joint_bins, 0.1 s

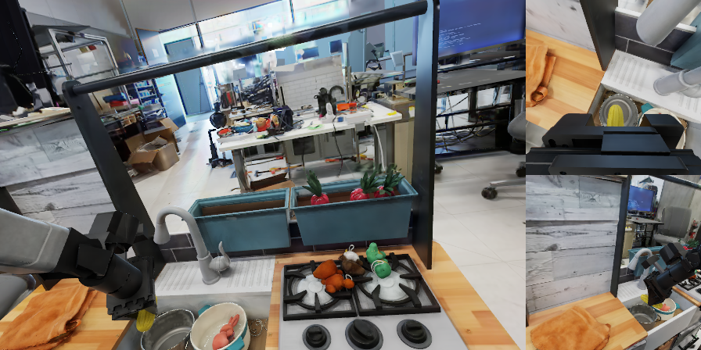R joints 1 148 93 -4 -13 -18, 522 37 158, 49 23 -84, 40 -92 -2, 26. Camera 203 -352 573, 90 23 -38, 16 -97 -20

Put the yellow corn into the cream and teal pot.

124 130 130 128 133 135 0
